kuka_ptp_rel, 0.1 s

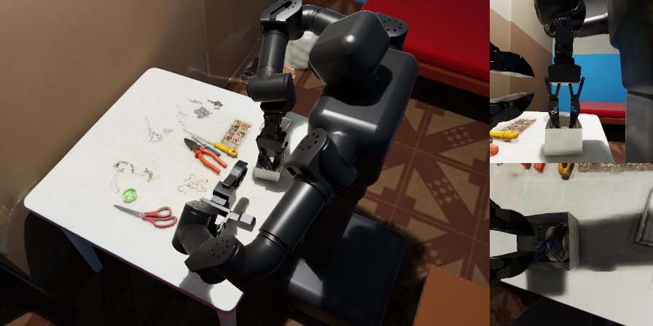R joints -92 -11 103 -119 80 -69 20, 221 36 68, -3 15 -99, -98 -19 0, 24. L joints -50 77 -83 -103 -62 -45 51, 266 144 162, 1 -100 0, 1 0 -100, 25. Camera -81 794 1232, 27 -51 -82, -89 -46 0

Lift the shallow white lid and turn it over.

R: PTP_REL {A1 -2.01, A2 -1.09, A3 -1.49, A4 -1.09, A5 -2.70, A6 -0.87, A7 0.24}
R: GRIP(24.5)
L: GRIP(26.6)
